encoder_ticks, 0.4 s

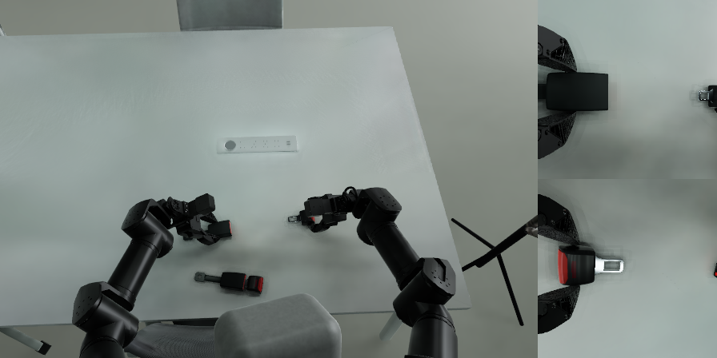R joints -53 -24 59 -45 12 -7 53, 591 -147 20, 23 44 -87, 95 12 30, 53. L joints -46 26 -48 -53 -6 12 -62, 556 154 15, 11 -52 -85, -99 -14 -5, 49. Camera 21 8 1271, 50 -2 -87, -4 -100 0
1445,1771,2716,1539,2185,1965,2654,53,1524,2347,1507,1449,1980,2183,1342,49

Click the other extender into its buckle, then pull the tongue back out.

1442,1774,2717,1554,2185,1954,2652,67,1529,2350,1510,1439,1980,2190,1346,76
